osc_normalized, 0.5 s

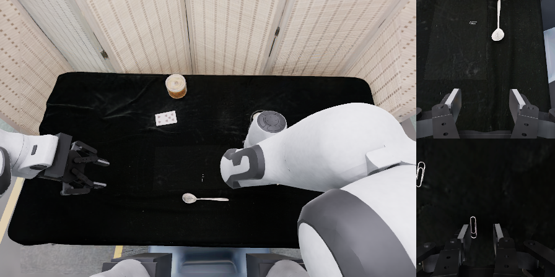R 393 -157 33, 0 0 -100, -92 -39 0, 25. L 295 290 240, 2 -53 -85, -100 -3 -1, 51. Camera 128 -13 849, 41 1 -91, 0 -100 -1

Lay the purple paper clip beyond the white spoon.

[0.076, 0.021, -0.053, 0.000, 0.000, 0.000, 0.42, 0.000, 0.000, 0.000, 0.000, 0.000, 0.000, -0.20]
